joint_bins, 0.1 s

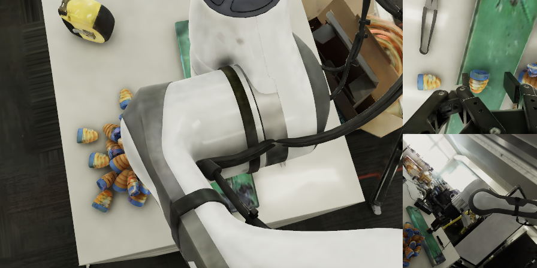R joints 1 32 8 -98 -5 129 -11, 662 101 51, -1 0 -100, -37 93 1, 48. Camera 462 148 700, 26 -2 -97, -8 -100 0

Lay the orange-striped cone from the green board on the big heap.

128 129 128 128 128 130 128 138
